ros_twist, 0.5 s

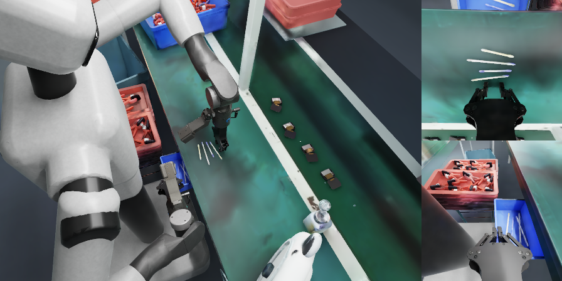R 137 12 -54, 2 87 -50, 100 -2 0, 3. L 344 31 12, 0 0 -100, 2 100 0, 27. Camera 128 -433 817, 20 51 -83, 93 -37 0

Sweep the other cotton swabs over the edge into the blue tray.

right_twist: {linear: {x: 0.000, y: 0.000, z: 0.001}, angular: {x: 0.00, y: 0.00, z: 0.00}}
right_gripper: {position: 0.000}
left_twist: {linear: {x: -0.075, y: -0.002, z: 0.003}, angular: {x: 0.00, y: 0.00, z: 0.00}}
left_gripper: {position: 0.029}
